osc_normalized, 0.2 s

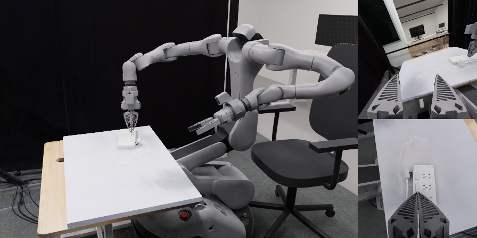R 557 -165 55, 7 26 -96, 97 -26 0, 0. L 364 250 185, 94 -2 -35, -12 -96 -27, 119. Camera 867 1419 701, -32 -88 -34, -94 35 0

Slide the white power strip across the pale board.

[-0.001, 0.005, -0.015, 0.000, 0.000, 0.000, 1.00, 0.000, 0.000, 0.000, 0.000, 0.000, 0.000, -0.98]
